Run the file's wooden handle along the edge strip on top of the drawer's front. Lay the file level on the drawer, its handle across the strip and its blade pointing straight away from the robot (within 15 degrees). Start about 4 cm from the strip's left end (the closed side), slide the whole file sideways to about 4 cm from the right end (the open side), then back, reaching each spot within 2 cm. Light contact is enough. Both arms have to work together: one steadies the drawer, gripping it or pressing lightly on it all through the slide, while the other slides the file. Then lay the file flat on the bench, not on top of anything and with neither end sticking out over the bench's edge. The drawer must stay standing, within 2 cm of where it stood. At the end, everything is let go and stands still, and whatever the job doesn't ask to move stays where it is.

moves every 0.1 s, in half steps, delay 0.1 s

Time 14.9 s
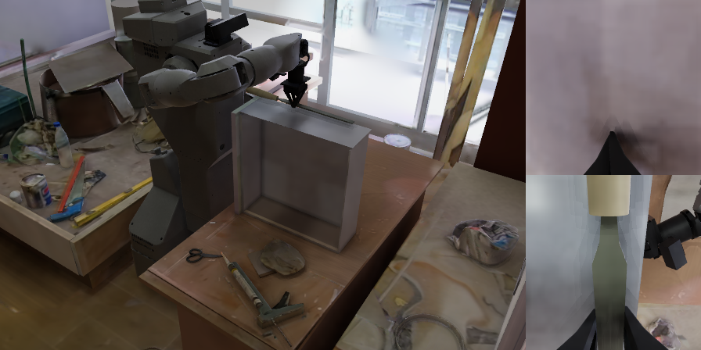C534 R528704662500600500554500584019e470646570 L539758659491504401400501509000e473773794

R500508500491500487490 L499500496
R497506502493500490490 L499500496
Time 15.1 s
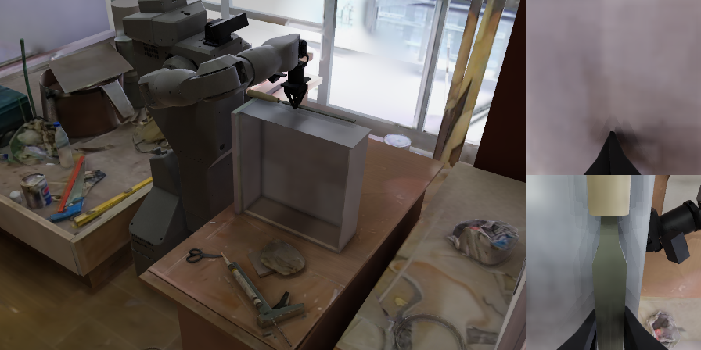C534 R529704661504600497555500584019e470645571 L539758659491504401400501509000e473773794

R500504500496500493490 L499500496
R500504500
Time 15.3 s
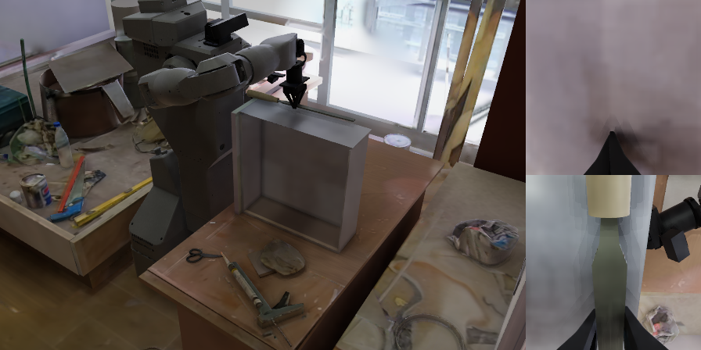C534 R528704662507600495555500584019e470644571 L539758659491504401400501509000e473773794

R498504501
R500504500
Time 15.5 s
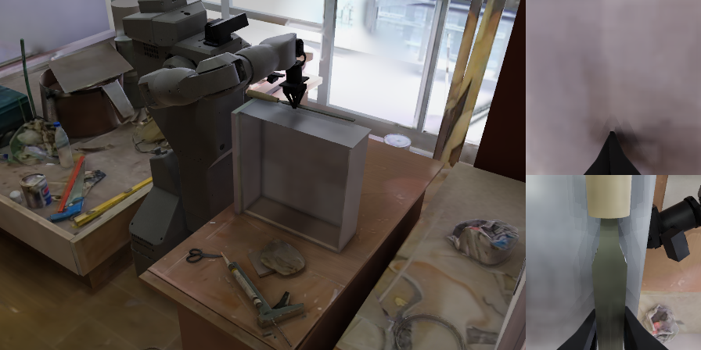C534 R528704662508600495555500584019e469644571 L539758659491504401400501509000e473773794

hold
hold
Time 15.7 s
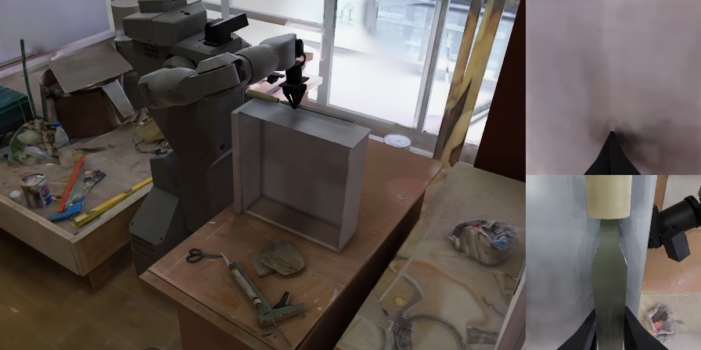C534 R528705661508600495555500583019e469644571 L539758659491504401400501509000e473773794

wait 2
R496500493499498498490
R490500485
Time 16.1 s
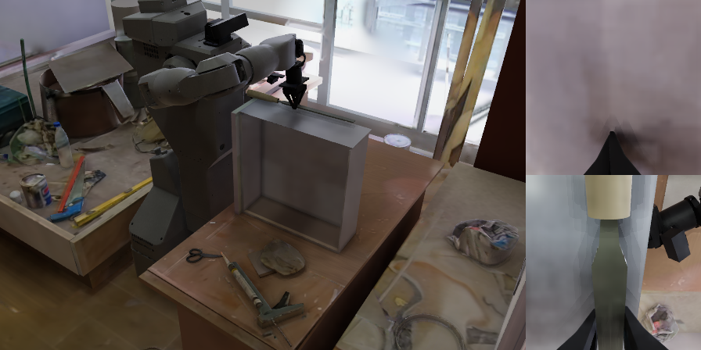C534 R528705662509599495555500584019e469644571 L539758659491504401400501509000e473773794

R481500474496500498490
R478500464495502496490
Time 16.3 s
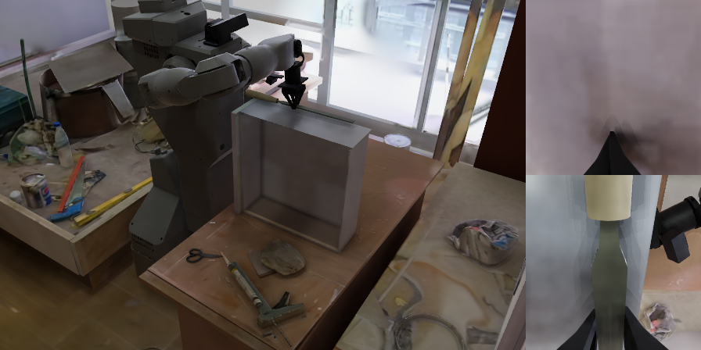C534 R527705661510599495554499584019e468644570 L539758659491504401400501509000e473773794

R477496458497502495490
R473498453497500495490
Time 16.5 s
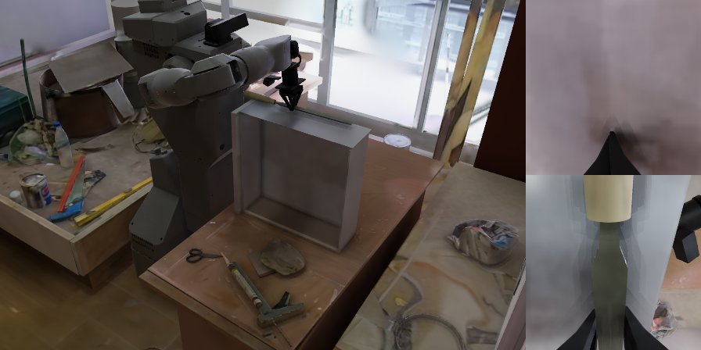C534 R525705658511599493554499584019e465643568 L539758659491504401400501509000e473773794

R473498448
R472498447498502497490
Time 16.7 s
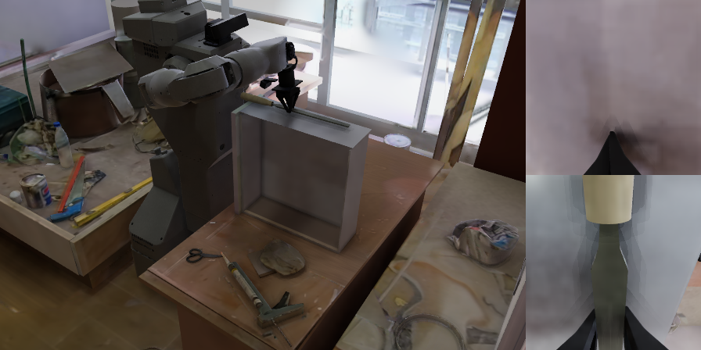C534 R523705654513599493554499584019e461644565 L539758659491504401400501509000e473773794

R471498449497502495490
R471498449497502495490
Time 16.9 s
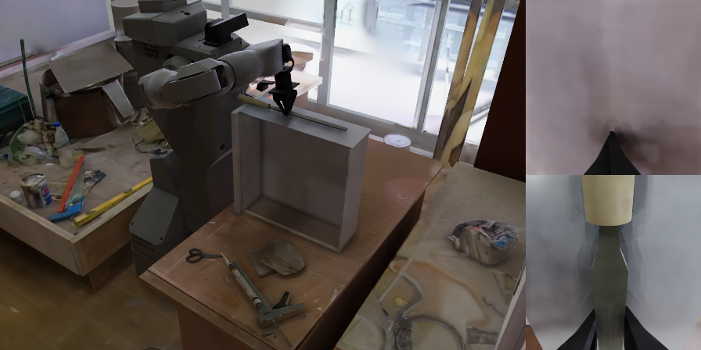C534 R520706649514599492554499584019e456645562 L539758659491504401400501509000e473773794

R475498454495500496490e452520472
R478496459e458522473
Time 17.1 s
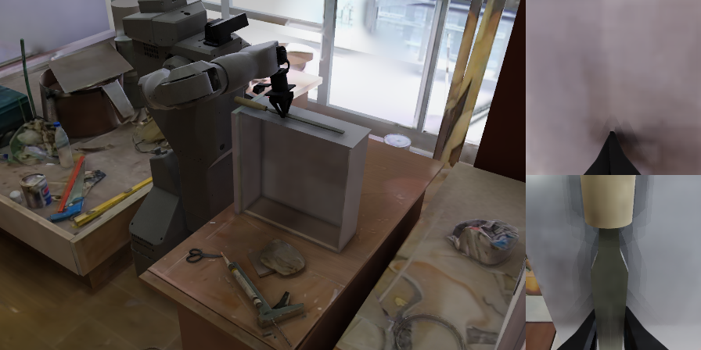C534 R517706645516598490554500584019e451646559 L539758659491504401400501509000e473773794

R483498471498500497490
R484500477499500496490
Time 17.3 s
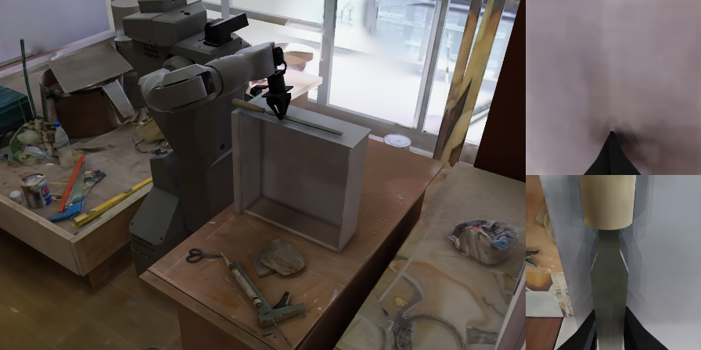C534 R515706641517598489554500584019e447647557 L539758659491504401400501509000e473773794

R497498492497500495490
R506498506
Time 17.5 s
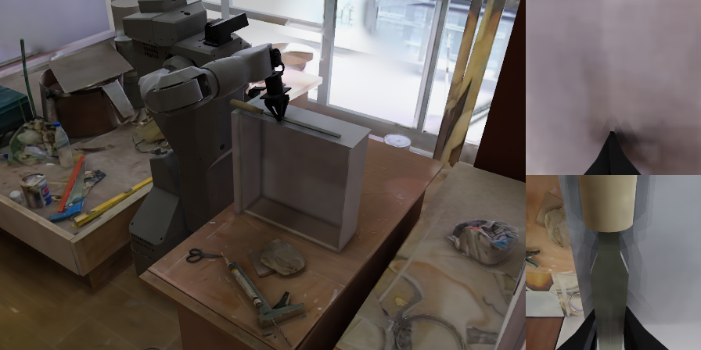C534 R514706640518598489554500584019e445648556 L539758659491504401400501509000e473773794

R516498521497500495490
R520500530
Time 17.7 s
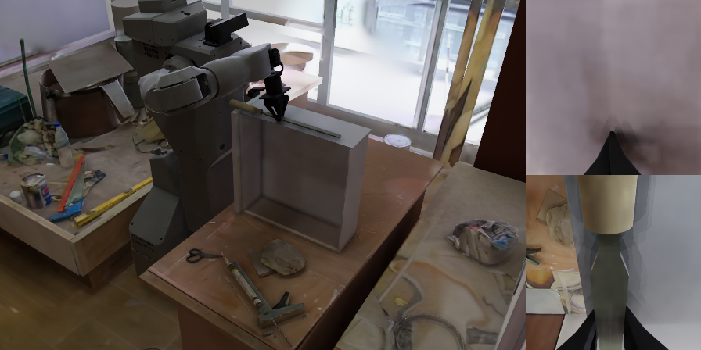C534 R514706640519597487554501584019e446648556 L539758659491504401400501509000e473773794

R525498538497500495490
R530496542497500495490
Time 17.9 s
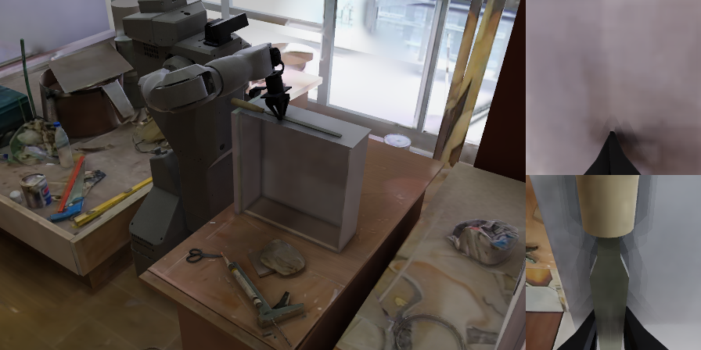C534 R516706643520597486554501584019e450647558 L539758659491504401400501509000e473773794

R534496547497500495490
R534496547498500494490
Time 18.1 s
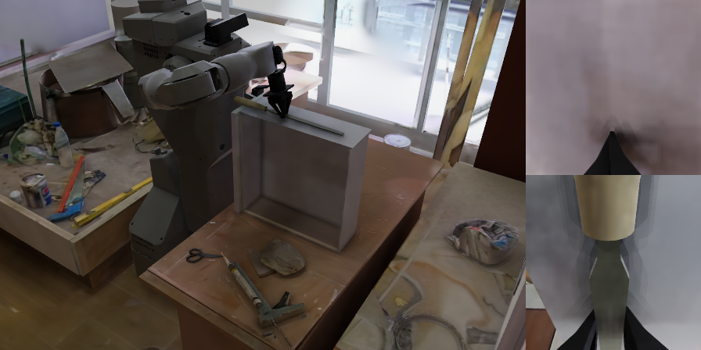C534 R519706647521596485554501584019e455645561 L539758659491504401400501509000e473773794

R534496547498500494490
R533494546497500495490
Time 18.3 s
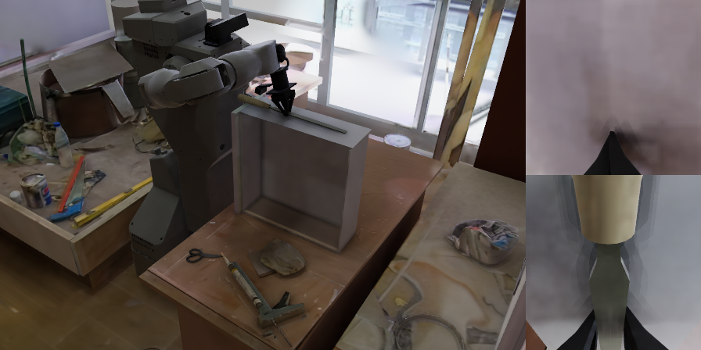C534 R522706652523596484554501584019e460644565 L539758659491504401400501509000e473773794

R529494541
R525494538497498495490
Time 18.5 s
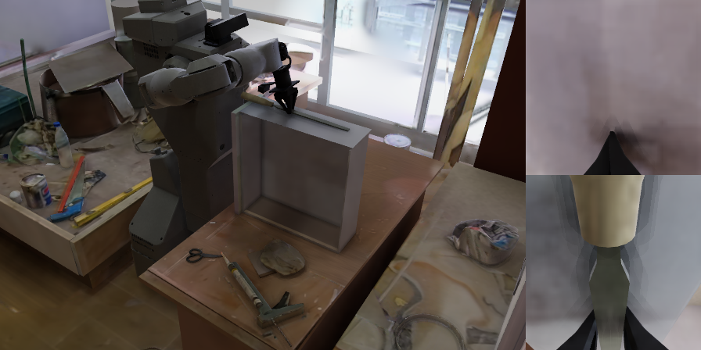C534 R524706656524595483554501584019e465642568 L539758659491504401400501509000e473773794

R520496527498500494490
R517496522498500494490
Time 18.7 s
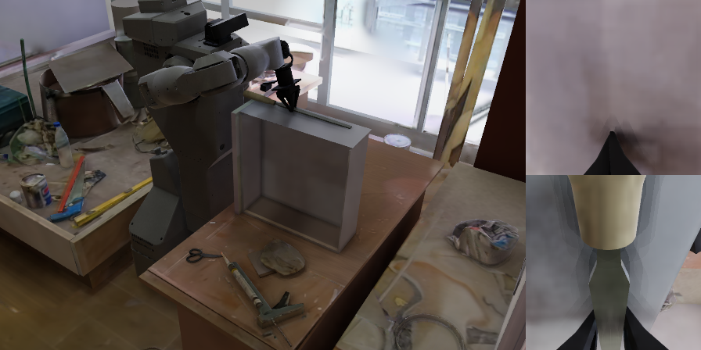C534 R526706659526595482554502584019e468641571 L539758659491504401400501509000e473773794

R512496511498500494490
R508496504496500493490
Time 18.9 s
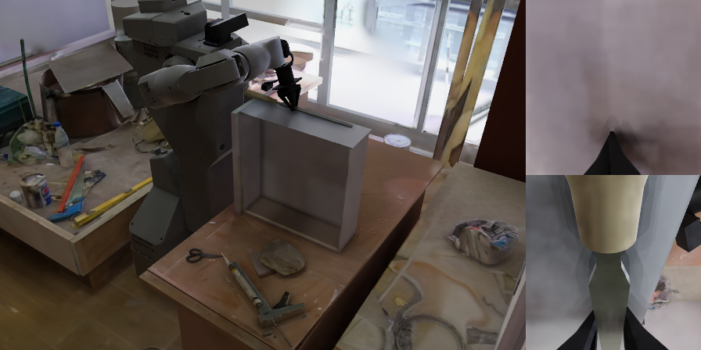C534 R528706661527594481554501584019e470640573 L539758659491504401400501509000e473773794

R504496499
R502496499
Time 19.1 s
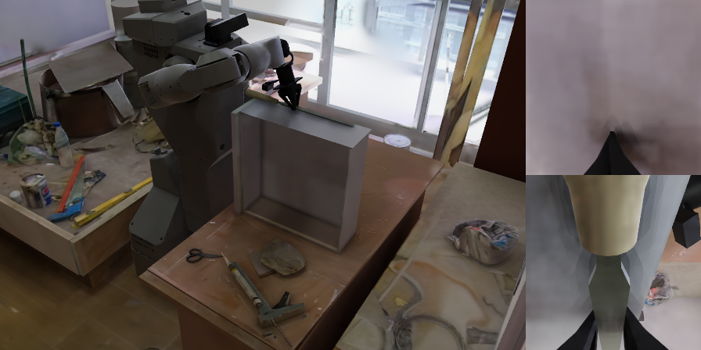C534 R528706661529594480554501584019e470640573 L539758659491504401400501509000e473773794

hold
hold
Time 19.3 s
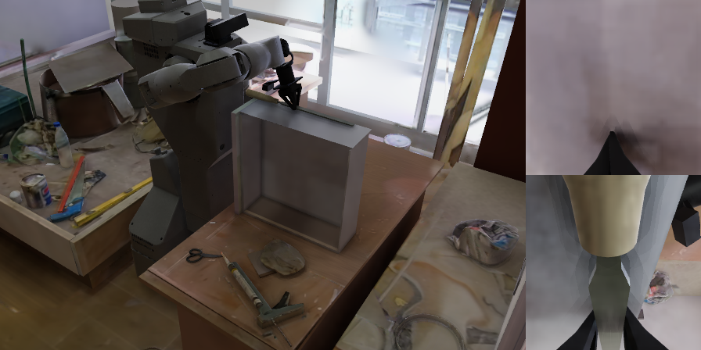C534 R529706661530593480554501584019e470639574 L539758659491504401400501509000e473773794

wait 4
R494478492502502499490
R489456483
R470440448505502497490 L499500506
